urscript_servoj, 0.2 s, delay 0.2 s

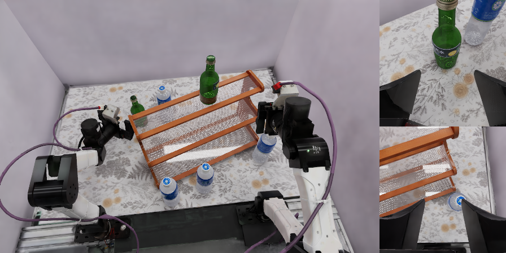R joints -1 47 71 -54 0 1, 230 -305 317, 87 -1 -50, -1 -100 0, 60. L joints -2 92 33 43 29 7, 414 214 115, 83 -51 -24, -52 -85 1, 92. Camera -179 -27 953, 54 -3 -84, -9 -100 -2
servoj([-0.0176, 0.8171, 1.2360, -0.9467, -0.0073, 0.0130]) # right
rq_move(89) # right
servoj([-0.0304, 1.6068, 0.5843, 0.7514, 0.5148, 0.1148]) # left
rq_move(0) # left

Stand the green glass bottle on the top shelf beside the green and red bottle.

servoj([-0.0984, 1.7936, 0.7066, 0.8179, 0.4467, 0.0931]) # left
